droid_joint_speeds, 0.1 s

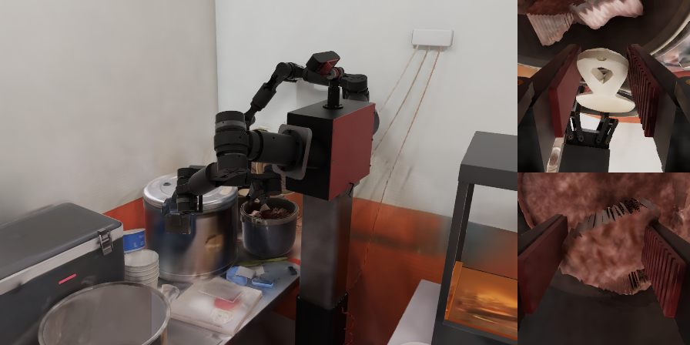R joints 2 62 117 57 -18 37 67, 547 -291 159, 0 0 -100, -83 -56 0, 46. L joints 25 93 1 -99 -7 79 76, 340 -116 231, 56 -48 -67, 56 82 -12, 31. Camera -763 1386 1045, 55 -76 -34, -81 -59 0

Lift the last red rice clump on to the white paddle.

[0.10, -0.02, 0.00, 0.00, -0.04, 0.11, -0.02, 0.44, 0.00, 0.00, 0.00, 0.00, 0.00, 0.00, 0.00, 1.00]
